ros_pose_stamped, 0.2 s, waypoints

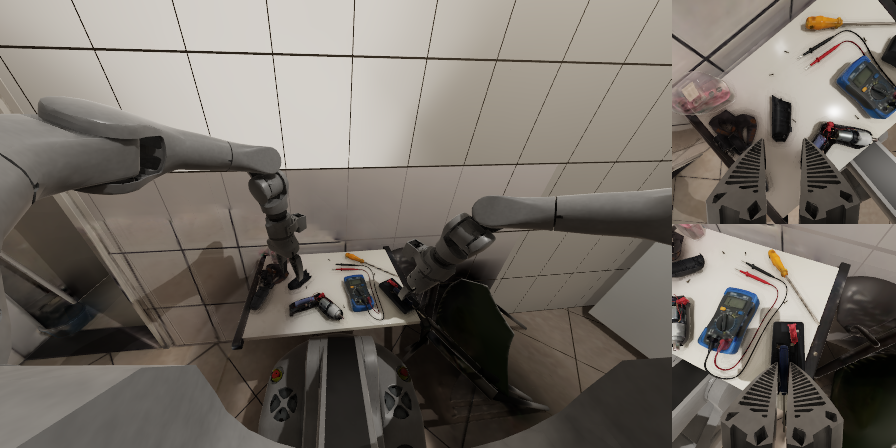R 241 -217 43, 30 16 -94, 48 -88 0, 16. L 304 171 88, 8 -6 -100, -57 -82 0, 65. Base. Camera -241 28 607, 86 -2 -50, -2 -100 1
right_pose: {position: {x: 0.2412, y: -0.2171, z: 0.0426}, orientation: {x: -0.954, y: -0.245, z: -0.168, w: 0.042}}
right_gripper: {position: 0.0157}
left_pose: {position: {x: 0.3043, y: 0.1708, z: 0.0882}, orientation: {x: 0.953, y: -0.300, z: 0.045, w: 0.016}}
left_gripper: {position: 0.0653}
base: {forward: 0.0000, left: 0.0000, turn_left: 0.000}

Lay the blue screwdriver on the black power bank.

right_pose: {position: {x: 0.2412, y: -0.2171, z: 0.0426}, orientation: {x: -0.954, y: -0.247, z: -0.168, w: 0.043}}
right_gripper: {position: 0.0105}
left_pose: {position: {x: 0.3039, y: 0.1650, z: 0.0885}, orientation: {x: 0.952, y: -0.302, z: 0.038, w: 0.009}}
base: {forward: -0.0002, left: -0.0005, turn_left: 0.000}
